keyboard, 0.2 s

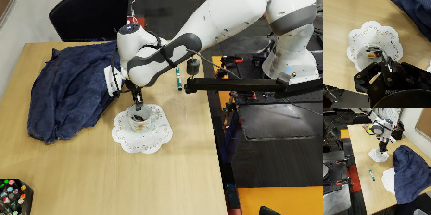R -91 871 710, 2 100 -9, -27 9 96, 16. Camera 951, 0 78 63, 100 0 0

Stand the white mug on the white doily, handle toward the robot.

> a1 r34 w5 z18
